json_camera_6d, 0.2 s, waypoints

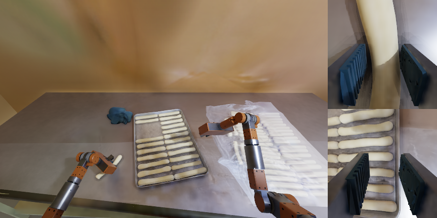R 251 159 826, -27 42 86, 96 5 28, 28. L -341 372 889, 20 48 85, 80 42 -43, 32. Base. Camera 866, 0 -78 -63
{"right": {"position": [0.251, 0.159, 0.826], "rotation": [-0.076, -0.905, 0.417, 0.959, 0.048, 0.279], "gripper": 0.028}, "left": {"position": [-0.341, 0.372, 0.889], "rotation": [0.567, -0.766, 0.303, 0.800, 0.423, -0.427], "gripper": 0.032}, "base": [0.000, 0.000, 0.000]}

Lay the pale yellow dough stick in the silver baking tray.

{"right": {"position": [0.251, 0.159, 0.826], "rotation": [-0.076, -0.906, 0.417, 0.959, 0.048, 0.279], "gripper": 0.027}, "left": {"position": [-0.339, 0.371, 0.891], "rotation": [0.567, -0.766, 0.303, 0.799, 0.422, -0.428], "gripper": 0.026}, "base": [0.000, 0.000, 0.000]}
